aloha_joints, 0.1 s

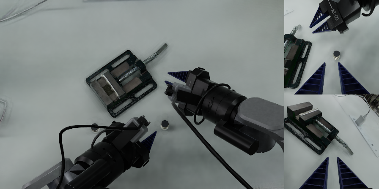R joints -53 -50 78 -83 16 5 -40, 493 -67 48, 56 64 -52, 82 -36 44, 22. L joints -18 39 -49 -112 18 33 75, 358 -7 59, 53 -64 -56, -77 -64 0, 32. Camera 189 20 1012, 26 -1 -96, -5 -100 0
[-0.317, 0.688, -0.856, -1.952, 0.310, 0.572, 1.302, 0.31, -0.925, -0.870, 1.367, -1.442, 0.285, 0.082, -0.693, 0.21]

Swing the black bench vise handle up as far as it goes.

[-0.304, 0.777, -0.843, -1.993, 0.362, 0.532, 1.300, 0.30, -0.974, -0.821, 1.405, -1.379, 0.300, 0.135, -0.721, 0.21]
